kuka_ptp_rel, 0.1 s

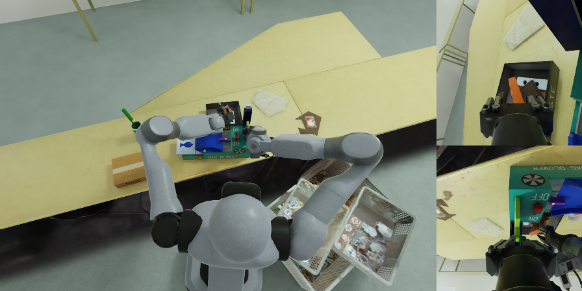R joints 62 58 -97 117 -32 -5 -58, 556 -75 233, 70 7 -71, -10 99 0, 10. L joints 139 70 -77 -79 -80 25 -17, 729 52 109, 72 -17 -67, -67 -39 -63, 45. Camera -95 41 1249, 46 3 -89, 6 -100 0

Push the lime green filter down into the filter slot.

R: PTP_REL {A1 -0.91, A2 0.28, A3 -0.41, A4 0.05, A5 -0.76, A6 -1.06, A7 0.00}
R: GRIP(0.0)
L: PTP_REL {A1 -1.17, A2 -0.76, A3 0.06, A4 -2.00, A5 -0.54, A6 0.43, A7 -0.64}
L: GRIP(46.3)
